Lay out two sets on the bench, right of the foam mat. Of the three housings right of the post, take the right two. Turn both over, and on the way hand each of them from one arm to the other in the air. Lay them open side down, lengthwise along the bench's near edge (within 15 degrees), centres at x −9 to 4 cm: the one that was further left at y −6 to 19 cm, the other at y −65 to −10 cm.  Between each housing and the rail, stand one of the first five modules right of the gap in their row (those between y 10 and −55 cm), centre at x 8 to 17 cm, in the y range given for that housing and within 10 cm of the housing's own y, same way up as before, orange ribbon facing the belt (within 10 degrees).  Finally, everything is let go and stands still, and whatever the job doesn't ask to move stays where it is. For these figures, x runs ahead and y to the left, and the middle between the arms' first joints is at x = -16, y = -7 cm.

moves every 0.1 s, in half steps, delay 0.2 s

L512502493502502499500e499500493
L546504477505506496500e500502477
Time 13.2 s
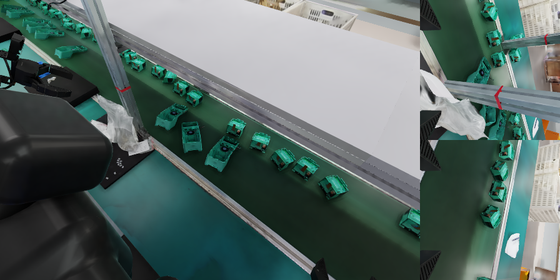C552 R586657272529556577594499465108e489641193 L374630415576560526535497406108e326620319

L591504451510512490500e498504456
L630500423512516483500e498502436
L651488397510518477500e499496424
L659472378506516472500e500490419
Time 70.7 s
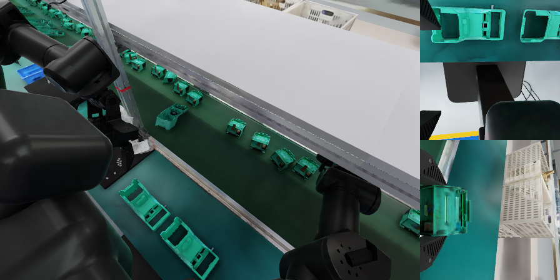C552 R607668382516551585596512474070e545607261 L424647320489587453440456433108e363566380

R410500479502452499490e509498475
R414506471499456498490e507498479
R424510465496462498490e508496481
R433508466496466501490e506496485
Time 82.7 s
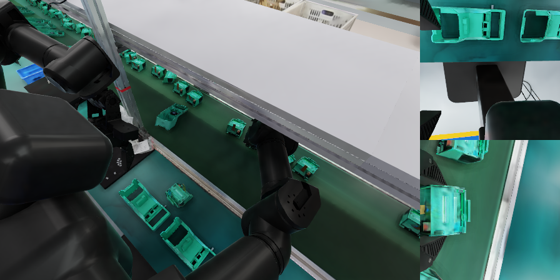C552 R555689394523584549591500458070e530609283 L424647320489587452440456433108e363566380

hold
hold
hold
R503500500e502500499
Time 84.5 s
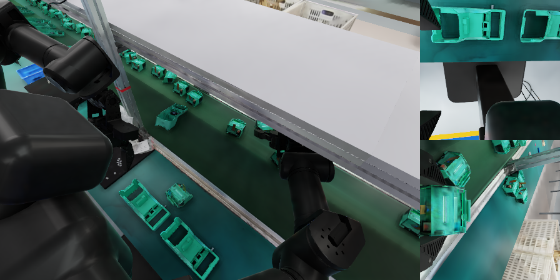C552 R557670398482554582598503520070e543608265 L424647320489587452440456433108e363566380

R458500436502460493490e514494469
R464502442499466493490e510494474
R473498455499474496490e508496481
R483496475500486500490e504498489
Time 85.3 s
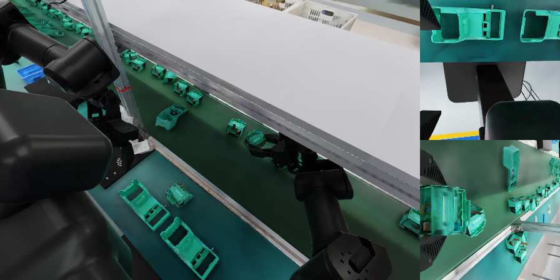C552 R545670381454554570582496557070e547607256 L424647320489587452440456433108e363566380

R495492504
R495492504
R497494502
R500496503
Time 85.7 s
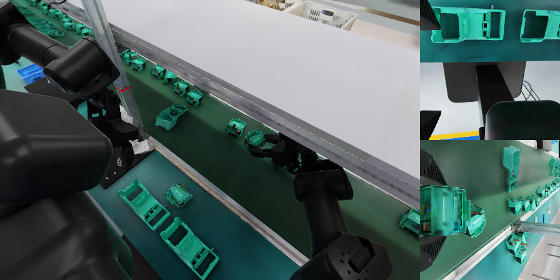C552 R545670381453554570582496557070e547607256 L424647320489587452440456433108e363566380

R500496503
hold
hold
hold
R485498497502492496490e500498500
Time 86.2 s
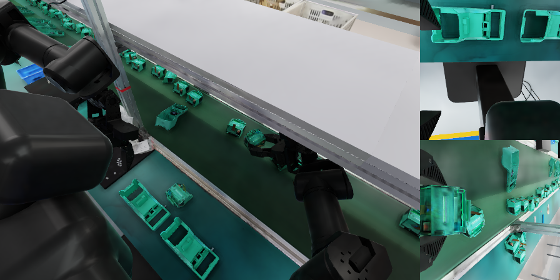C552 R544669381453553571582496557070e547607256 L424647320489587452440456433108e363566380

R440494486504472492490e501496502
R382494460506444485490e501494504
R340500425506420478490e501492507
R325516380505402473490e502490509
R336534336501388469490e501488512
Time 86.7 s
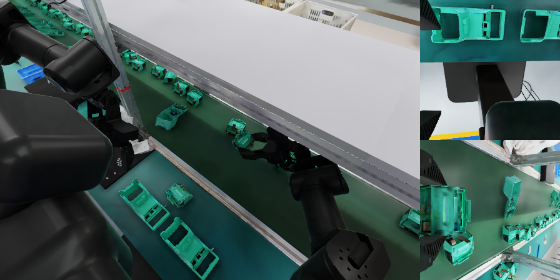C552 R528668375439556557562488578070e547606257 L424647320489587452440456433108e363566380

R373554299494382464490e501488512
R424558286493384462490e502488509
R479556295492394463490e502488506
R518548326491408466490e502488506
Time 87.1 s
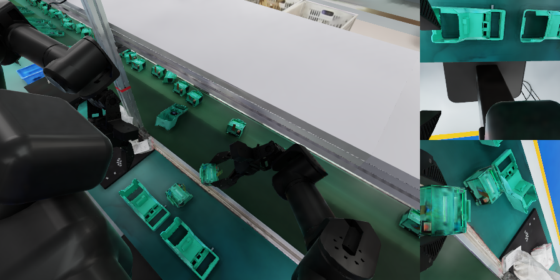C552 R499676339431572500482483597070e547604259 L424647320489587452440456433108e363566380

R535534373493428472490e502492506
R527518428496456482490e501494504
R511506471498484494490e501498502
R502502493
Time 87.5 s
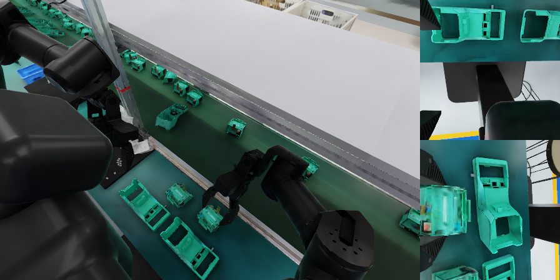C552 R502684307460583462429498570070e548602260 L424647320489587452440456433108e363566380

hold
hold
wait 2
R500502497499500498539
R499502498499500498539
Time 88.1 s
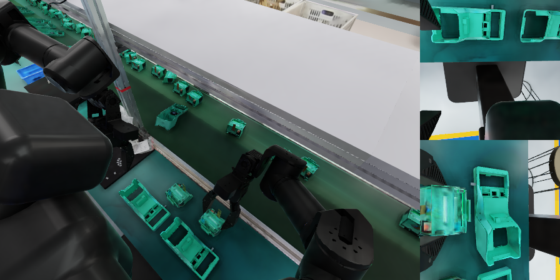C552 R503684305463584460426499567070e548602260 L424647320489587452440456433108e363566380

R499502498500500500536
R500500500500500500520e501490504
R502500499500500500506e501490504
hold
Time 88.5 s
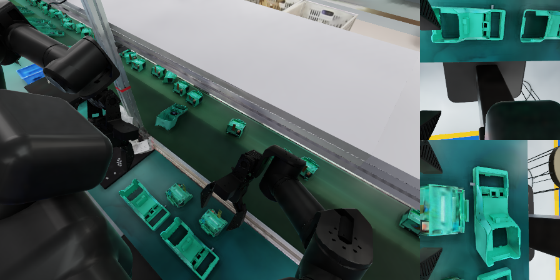C552 R502685305463584459426500567105e548601260 L424647320489587452440456433108e363566380

hold
hold
hold
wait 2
R503478498505502506500e508490484
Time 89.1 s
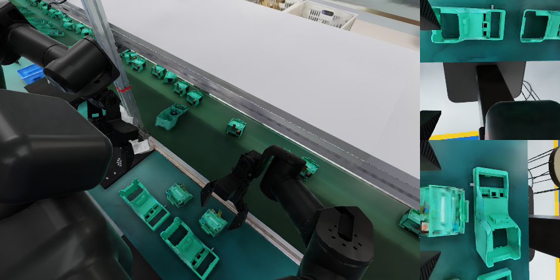C552 R502685305463584459426500567108e548600260 L424647320489587452440456433108e363566380

R511438491512506519500e521478453
R518426491513508520500e524474443
R516458498509506508500e513484467
R504490499
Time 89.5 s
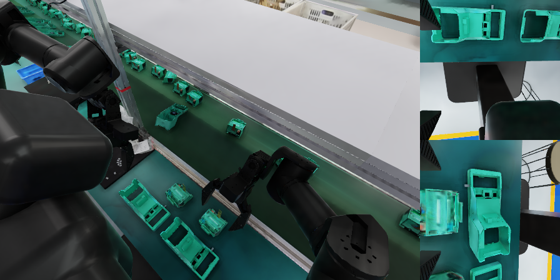C552 R503677304456582464428491568108e550598256 L424647320489587452440456433108e363566380

hold
hold
hold
hold
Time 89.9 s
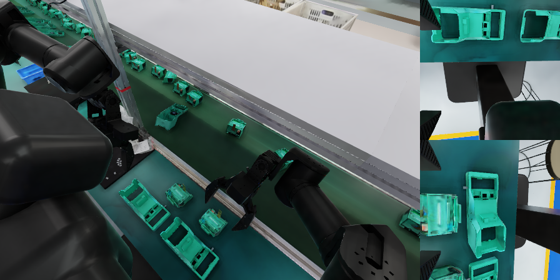C552 R504674303453582467429487569108e551597252 L424647320489587452440456433108e363566380

hold
hold
hold
hold
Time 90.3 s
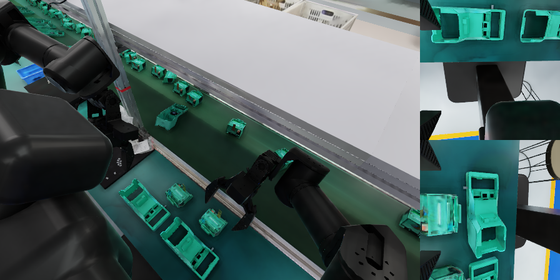C552 R505674303453582467429487569108e551597252 L424647320489587452440456433108e363566380

hold
hold
hold
hold
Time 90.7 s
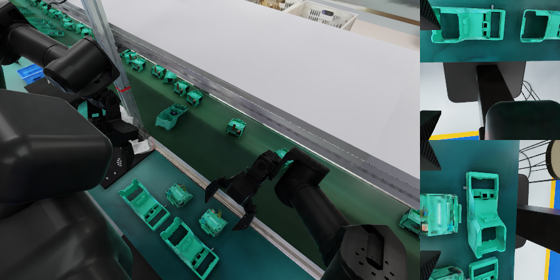C552 R505674303453582467429487569108e551597252 L424647320489587452440456433108e363566380

hold
hold
hold
hold
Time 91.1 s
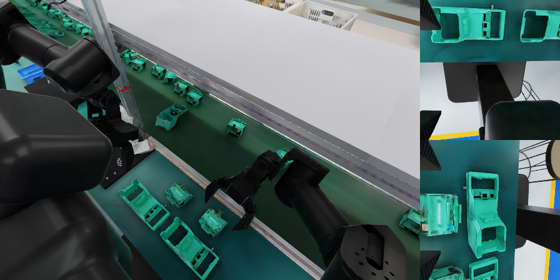C552 R505674303453582467429487569108e551597252 L424647320489587452440456433108e363566380

done
